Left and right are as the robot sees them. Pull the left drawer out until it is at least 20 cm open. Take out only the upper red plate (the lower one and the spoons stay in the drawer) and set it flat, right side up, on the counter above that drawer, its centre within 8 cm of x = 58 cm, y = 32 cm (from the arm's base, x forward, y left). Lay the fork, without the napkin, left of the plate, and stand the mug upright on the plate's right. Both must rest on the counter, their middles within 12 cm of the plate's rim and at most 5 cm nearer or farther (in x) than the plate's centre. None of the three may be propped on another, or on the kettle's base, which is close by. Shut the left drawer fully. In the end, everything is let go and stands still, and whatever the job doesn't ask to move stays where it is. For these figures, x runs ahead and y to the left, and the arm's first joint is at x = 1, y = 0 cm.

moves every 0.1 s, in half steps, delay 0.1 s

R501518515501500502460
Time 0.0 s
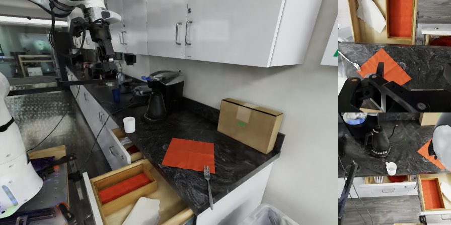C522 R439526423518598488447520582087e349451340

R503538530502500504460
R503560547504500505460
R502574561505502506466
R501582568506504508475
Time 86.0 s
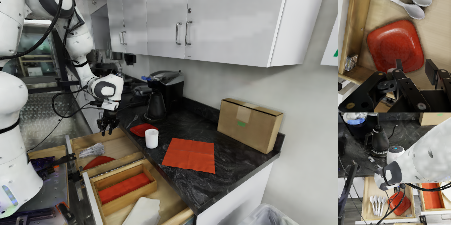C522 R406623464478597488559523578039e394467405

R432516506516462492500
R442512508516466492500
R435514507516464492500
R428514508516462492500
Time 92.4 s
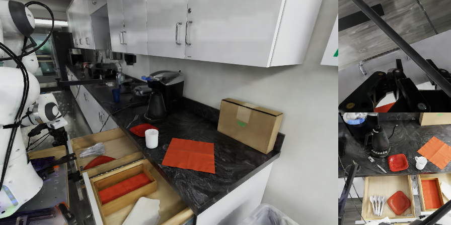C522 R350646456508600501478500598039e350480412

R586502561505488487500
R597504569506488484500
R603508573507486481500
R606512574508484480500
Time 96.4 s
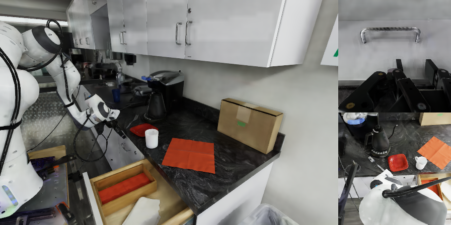C522 R424645500541588526446500584039e362504428

R509508524502494495500
R509506524503494496500
R509506520503494496500
R509504518
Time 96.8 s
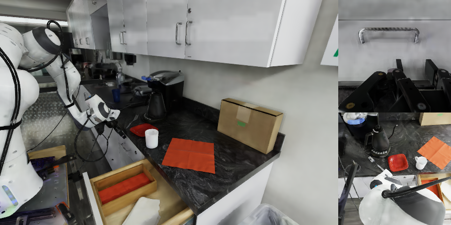C522 R424646501541587526445501583039e362505428

R510502515
R510500515
R510500515
R509498514
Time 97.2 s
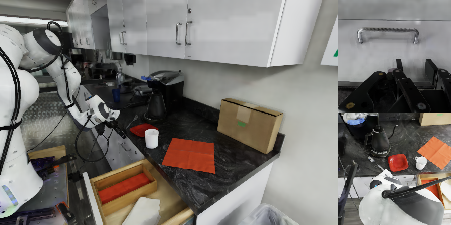C522 R424646502541587527444501583039e362505428

R510498513
R510498513
R510496513
R496496500
R480496490
R461488465496500506540
R447480445493500512540
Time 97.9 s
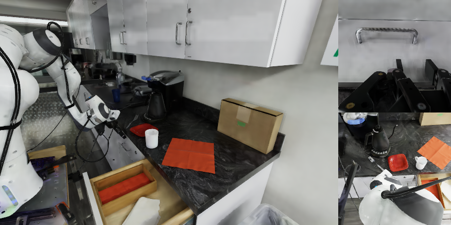C522 R423647502541587527443501582042e362505428

R441476433490502516540
R437470428489500519535
R440466429487500519527
R446466433487500519517
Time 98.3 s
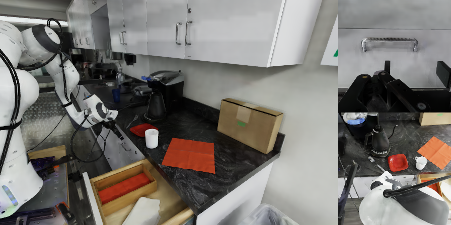C522 R418645497536590525443500582079e363500427

R451470439486500518508
R455474444487500515500
R458478449488500512500
R459480451490500511500
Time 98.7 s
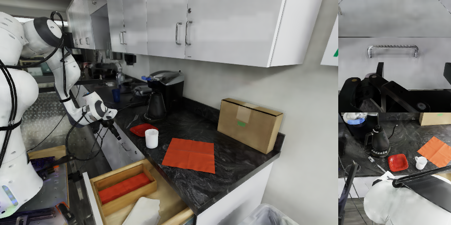C522 R416643493531592522444499583087e367494425

R459482451489498510500
R459482451487498510500
R462482452489498510500
R465484459491500509500
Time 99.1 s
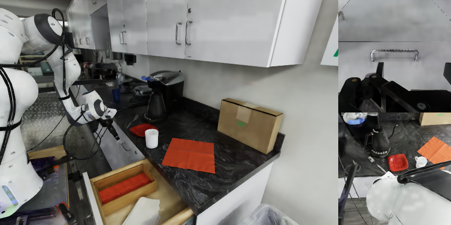C522 R414642491529594521443499582087e369491424

R469484462492500506500
R470488465492500506500
R471490467492498506500
R471490467491498504500
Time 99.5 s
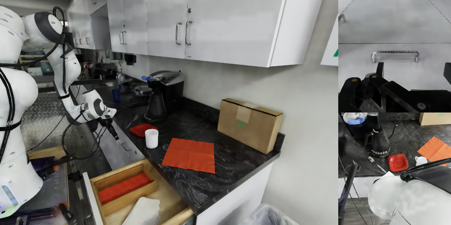C522 R414641490528594521444499583087e370489424

R474490468491500504500
R476488474493500503500
R482490482
R492494488
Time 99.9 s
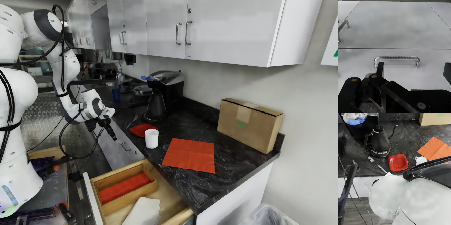C522 R410640487526595517443500582087e371487423

R499498494
hold
R504504503
R503504505
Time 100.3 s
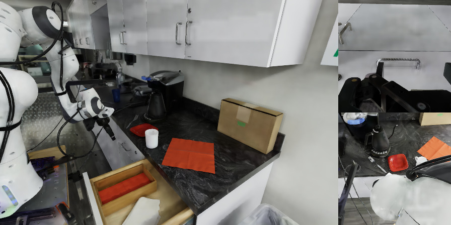C522 R410639485525595517443501582087e371486422

R503504505
R503504505
R503504505
R503504505
R503504505
R503504505
R503504505
R504504503
R504504503
R503504501
hold
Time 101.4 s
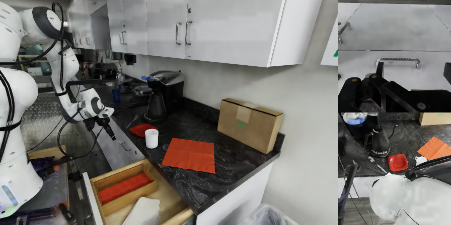C522 R410640486526595517443501582087e371486422

hold
hold
hold
hold
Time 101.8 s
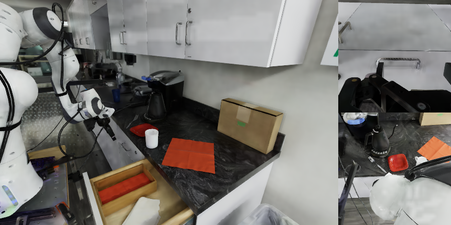C522 R410640486526595517443501582087e371487422

hold
hold
hold
hold
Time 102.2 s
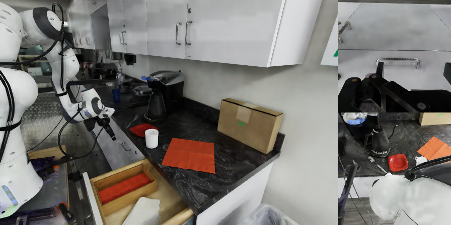C522 R410640486526595517443501582087e371487422

hold
hold
hold
hold
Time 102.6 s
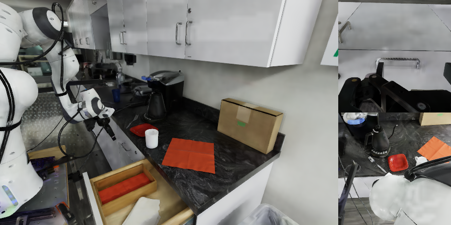C522 R410640486526595517443501582087e371487422

hold
hold
hold
